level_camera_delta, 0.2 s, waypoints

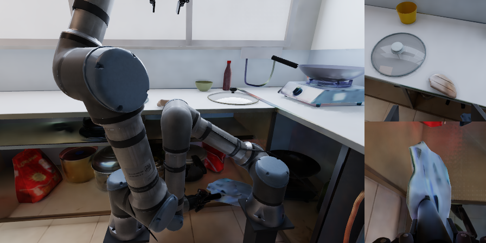R 154 786 844, 82 23 52, 20 -97 11, 39. L -61 -138 760, -23 77 60, 94 0 35, 88. Camera 935, 0 35 94, 100 0 0

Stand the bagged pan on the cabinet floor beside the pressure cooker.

R505515531500500500461 L499500500500499500499
